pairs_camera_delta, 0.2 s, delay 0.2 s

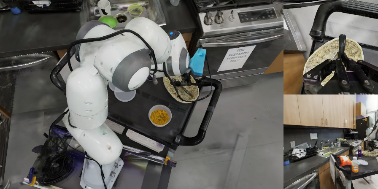R 242 -59 1151, 37 52 77, -26 85 -45, 12. Camera 1078, 0 -51 -86

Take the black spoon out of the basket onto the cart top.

position x=-76 y=+17 z=-10 rotation rx=+1.2 ry=-3.4 rz=+9.8 grip=-12
